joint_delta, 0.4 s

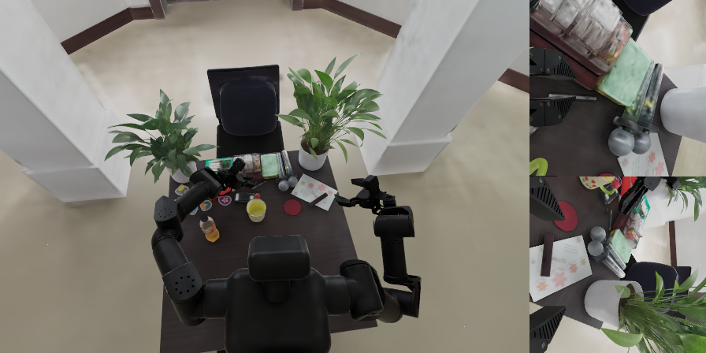R joints 7 -35 -26 -126 -12 57 59, 478 -332 217, 63 52 -58, 63 -77 0, 108. L joints -72 33 -90 -65 60 27 -21, 622 74 61, 39 -52 -76, -81 -58 -1, 24. Camera -106 32 1323, 51 -2 -86, -4 -100 0

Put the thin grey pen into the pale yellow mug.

L516448515572423507418499
